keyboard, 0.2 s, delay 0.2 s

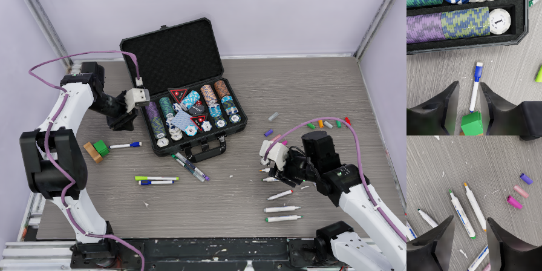R 191 835 377, -55 69 47, 35 -31 88, 39. L -250 831 532, 56 81 17, 25 3 -97, 24. Camera 951, -3 86 50, 100 3 0

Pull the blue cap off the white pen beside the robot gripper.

R> a5 q1 L> a16 f7 s2 e1 j1 x1
